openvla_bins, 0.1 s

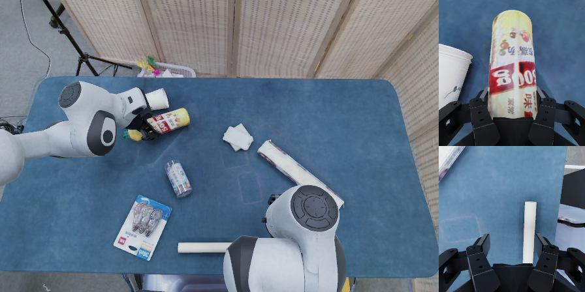R 138 211 694, 0 37 93, 2 93 -37, 60. L -221 -68 915, 38 16 91, 41 85 -32, 54. Camera 877, 0 -37 -93

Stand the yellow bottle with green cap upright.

128 128 128 128 128 128 181 128 125 122 126 117 138 44
